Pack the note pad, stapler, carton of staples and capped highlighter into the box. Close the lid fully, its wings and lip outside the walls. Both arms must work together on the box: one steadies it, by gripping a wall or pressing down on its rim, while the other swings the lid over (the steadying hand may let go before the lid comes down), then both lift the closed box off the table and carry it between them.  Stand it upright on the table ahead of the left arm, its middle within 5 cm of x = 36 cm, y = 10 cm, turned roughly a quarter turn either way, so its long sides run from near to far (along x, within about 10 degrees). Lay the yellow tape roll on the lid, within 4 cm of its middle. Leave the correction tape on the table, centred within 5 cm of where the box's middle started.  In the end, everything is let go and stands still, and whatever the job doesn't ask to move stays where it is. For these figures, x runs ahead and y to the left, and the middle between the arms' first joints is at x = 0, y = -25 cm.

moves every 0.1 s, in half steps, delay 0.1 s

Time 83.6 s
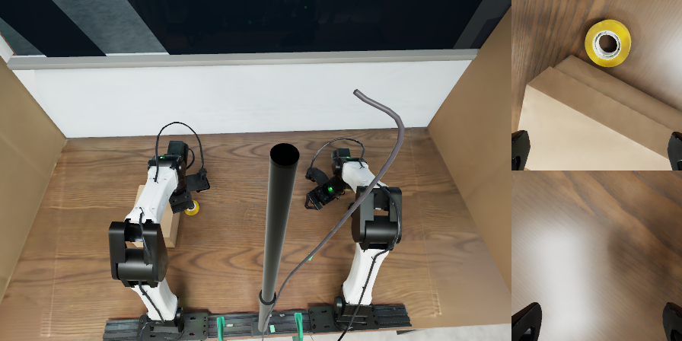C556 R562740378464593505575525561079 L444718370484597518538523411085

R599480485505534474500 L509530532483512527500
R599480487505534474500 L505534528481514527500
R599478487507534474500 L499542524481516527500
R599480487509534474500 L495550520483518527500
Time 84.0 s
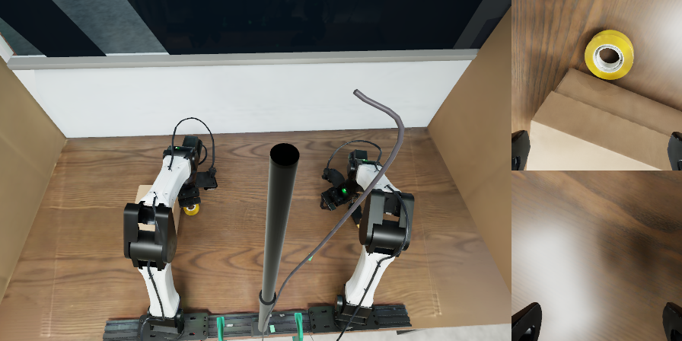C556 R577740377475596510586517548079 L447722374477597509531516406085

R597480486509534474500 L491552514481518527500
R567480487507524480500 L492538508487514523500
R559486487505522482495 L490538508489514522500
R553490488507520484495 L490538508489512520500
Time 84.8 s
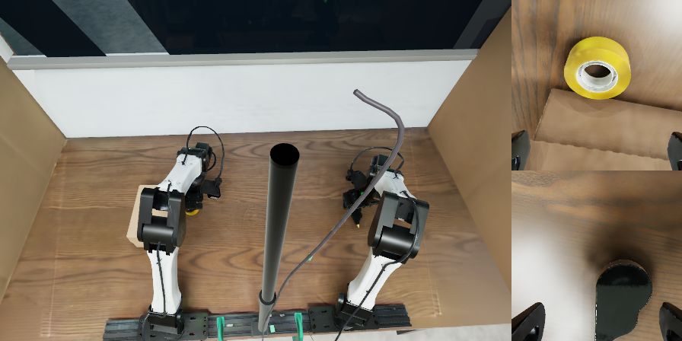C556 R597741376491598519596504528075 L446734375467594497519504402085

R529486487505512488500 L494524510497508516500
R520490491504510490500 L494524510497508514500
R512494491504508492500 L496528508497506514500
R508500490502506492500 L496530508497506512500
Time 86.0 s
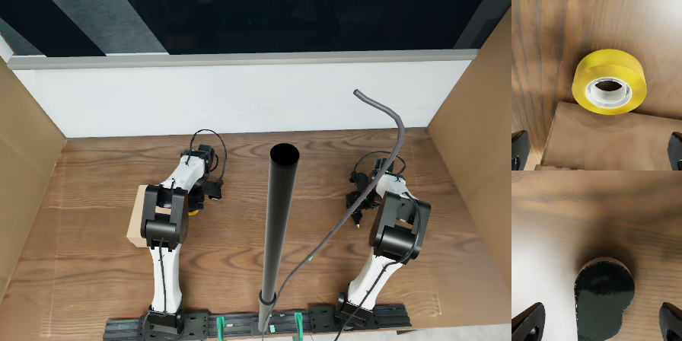C556 R600744376494598520597500524075 L446739377465593499516505401085

R504486496 L494516490494502508500
R504486500 L496508494
R502490500 L496502496
hold
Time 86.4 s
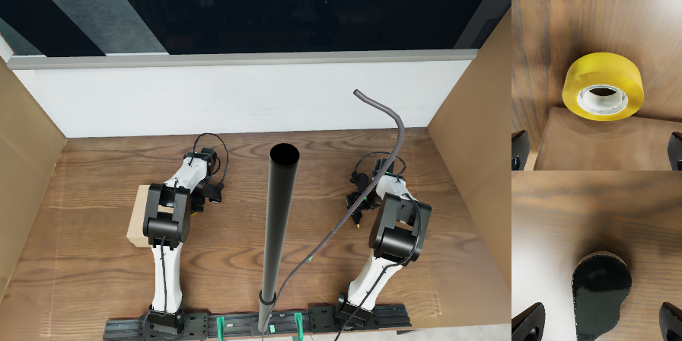C556 R601743375497598521597498523075 L445741376461592497515503401085

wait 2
R500518498496500500500 L500516498496500500500
R500532498494500500500 L500534496492500502500
R500548498492500502500 L500548494492498502500
R500560500490500504500 L500552498494496502500
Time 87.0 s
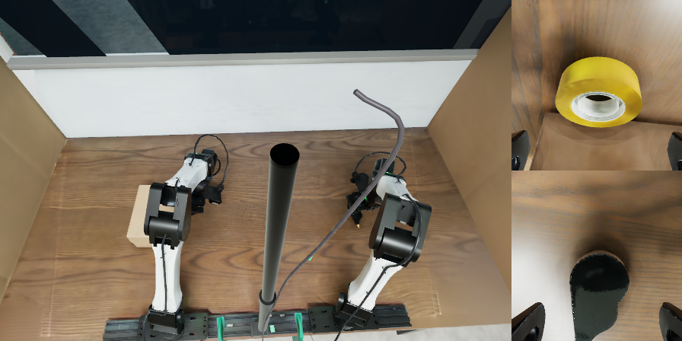C556 R602743376497598522597498522075 L445744375460592495515500401085

R496568496486500503500 L502540498496496502500
R494564492486500505500 L502532498
R494550492488500503500 L502520500498498500500
R494542494490500504500 L502514498496500500500
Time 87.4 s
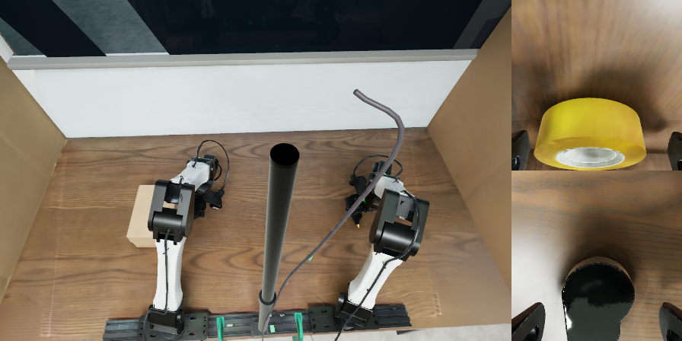C556 R602748375497598518598499522075 L445750375459591491514497401085

R494536496492498504460 L502510500498500500460
R494532496494498504460 L502510502498500500460
R494530498494498502476 L504510500498500498474
R494530498494498502484 L504510500498498498484
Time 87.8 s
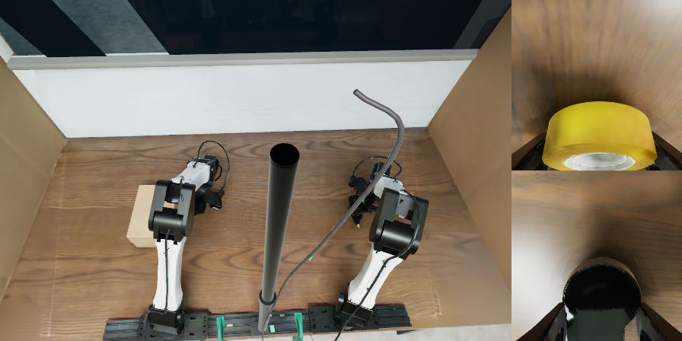C556 R602750375496598517598500522046 L445751375458590492514497401055

R494530496494498502484 L504510500498498498484
R494530496494498504484 L504510500498498498484
R500486508500498500490 L505470512504498496490
R503442518506498498490 L507430524510498494490
R504420508504498498490 L507406518508498496490
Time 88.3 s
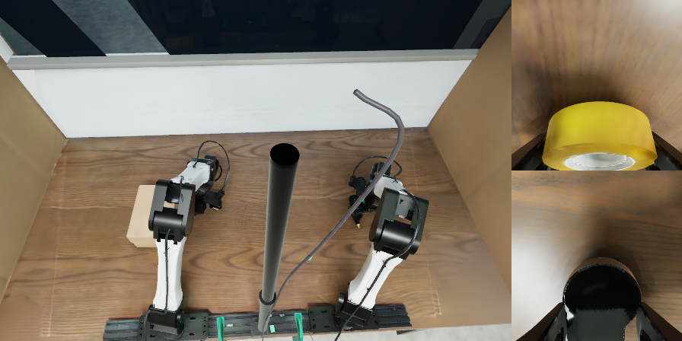C556 R601750375496599516598500522046 L445750374458590489514495401055

R504400504504498498490 L507392516510500496490
R505410512510498496490 L505412516512500495490
R511432525514498495490 L507428524518500495490
R511454525514498495490 L509442528518500495490
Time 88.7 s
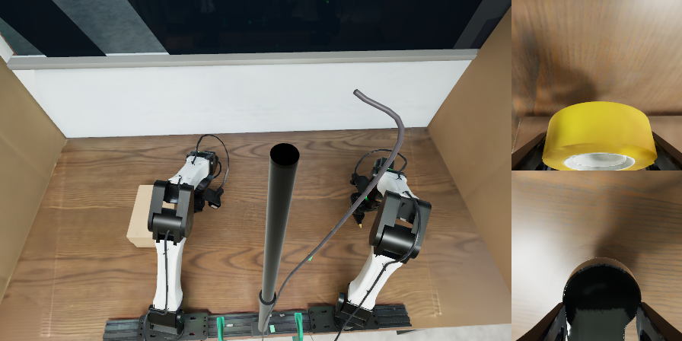C556 R600742372494599512598503522046 L444743372457589485514491401055

R509464518510498496490 L507448524516500495490
R509464518510498496490 L507450524516500495490
R509464518510500496490 L507450522516500495490
R507468516510498496490 L507456520514498495490
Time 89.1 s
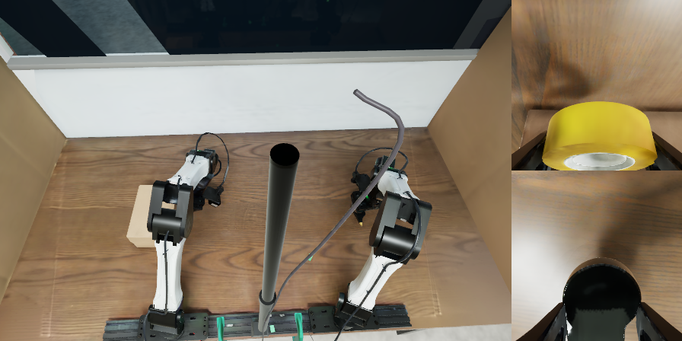C556 R601741373495599513598502522046 L444742373457589486514492401055

R503476512508498496490 L505470514510500496490
R502488506 L502490506
hold
L500506496
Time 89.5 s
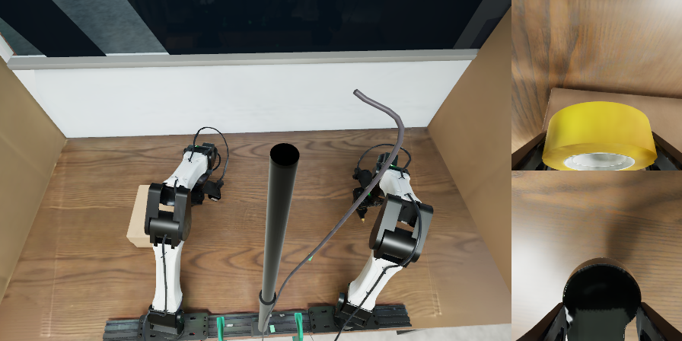C556 R602737375496598517597500522046 L445735376459591493514498401055

L500504498
L500504498
L500504498
L500504498
L498504498
L500504498
L500504498
L498504498
L498504498
L500504498
L500504498
L500504498
L500504498
L500504498
R470508495498502502490 L518500501500494498490
R442514489 L534494504502490498490
R431518483494502502490 L544492508504488496490
R415518480494502502490 L526468511512484499490
R415516484496506502490 L502446504514478501490
